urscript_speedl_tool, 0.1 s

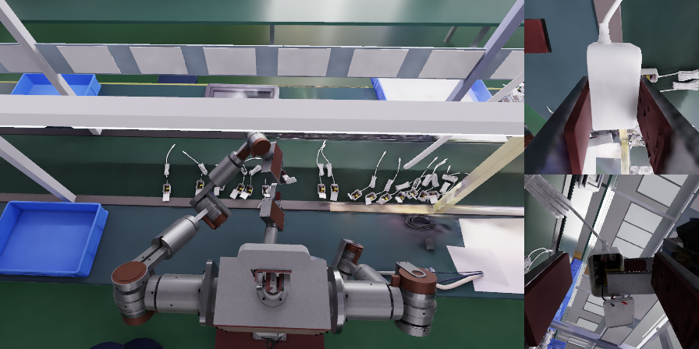R 41 1170 594, 13 4 99, -39 -92 9, 50. L 75 1151 652, 42 90 -12, 16 5 99, 24. Camera 1393, -1 86 50, 100 2 0

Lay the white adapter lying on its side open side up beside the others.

speedl(in_tool([-0.009, 0.000, 0.093, 0.00, 0.00, 0.00]), a=5) # right
rq_move(104) # right
speedl(in_tool([0.000, 0.000, 0.000, 0.00, 0.00, 0.00]), a=5) # left
rq_move(219) # left
